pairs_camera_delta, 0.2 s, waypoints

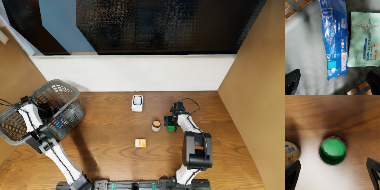R 223 210 911, 1 37 93, 100 5 -4, 96. L -647 170 883, -2 44 90, 91 -37 20, 97. Camera 916, 0 -64 -77

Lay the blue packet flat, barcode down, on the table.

R: position x=+0 y=+0 z=+0 grip=+1 | L: position x=+2 y=+6 z=+12 rotation rx=-1.4 ry=-0.9 rz=+0.3 grip=-26
